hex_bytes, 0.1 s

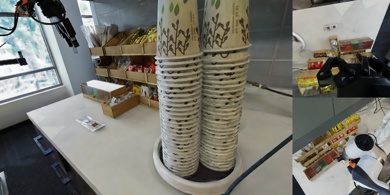R -311 -8 648, 16 96 24, -66 -7 75, 68. Camera 331, -4 38 92, 99 11 0

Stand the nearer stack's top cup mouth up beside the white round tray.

7CC7707F68747BD8BD3C2
